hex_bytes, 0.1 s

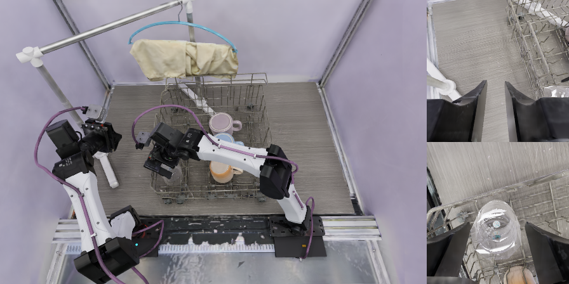R -194 787 367, -61 78 17, 25 -1 97, 86. L -357 682 427, 22 44 87, 97 -1 -24, 28. Camera 953, -2 87 50, 100 2 0

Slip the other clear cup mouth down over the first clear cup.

8037FE7F580080080006D800800800800800800AE8
